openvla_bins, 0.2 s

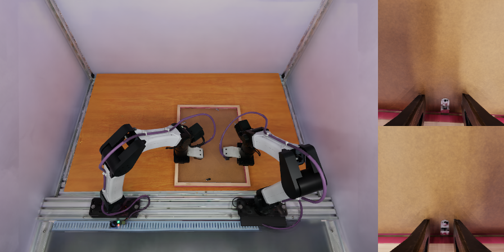R 243 162 1000, 0 51 86, 4 -86 51, 21. L -32 151 1005, 0 49 87, 3 87 -49, 35. Camera 967, 1 -51 -86

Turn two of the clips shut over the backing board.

128 119 117 128 129 130 61 128 123 116 128 128 128 100
